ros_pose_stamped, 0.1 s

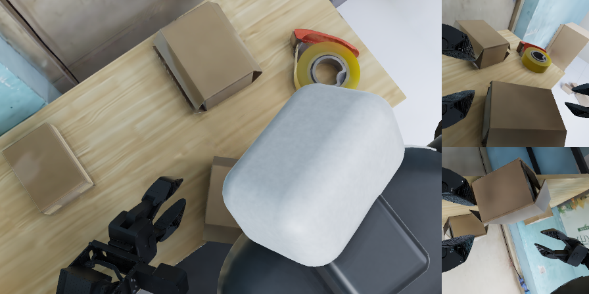R 56 -130 96, 83 55 -10, 26 -22 94, 45. L 220 104 172, 20 -77 -61, -61 39 -69, 45. Camera 107 97 1159, 13 -10 -99, -60 -80 0
right_pose: {position: {x: 0.0558, y: -0.1302, z: 0.0963}, orientation: {x: 0.453, y: 0.586, z: 0.636, w: 0.216}}
right_gripper: {position: 0.0446}
left_pose: {position: {x: 0.2198, y: 0.1043, z: 0.1723}, orientation: {x: 0.338, y: -0.831, z: 0.437, w: 0.060}}
left_gripper: {position: 0.0450}

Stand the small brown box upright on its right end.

right_pose: {position: {x: 0.0302, y: -0.1085, z: 0.0878}, orientation: {x: 0.384, y: 0.604, z: 0.669, w: 0.199}}
right_gripper: {position: 0.0435}
left_pose: {position: {x: 0.2066, y: 0.0851, z: 0.1639}, orientation: {x: 0.275, y: -0.862, z: 0.422, w: 0.057}}
left_gripper: {position: 0.0442}
